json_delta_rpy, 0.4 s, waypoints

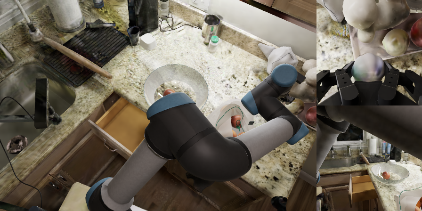R 743 -364 128, 41 -22 -89, -48 -88 -1, 52. Camera 20 -93 1010, 48 18 -86, 36 -93 0

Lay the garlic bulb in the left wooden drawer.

{"arm": {"position": {"x": 2.3, "y": 159.0, "z": 14.4}, "rotation": {"roll": 3.8, "pitch": 2.8, "yaw": 3.1}, "grip": 0.15}}
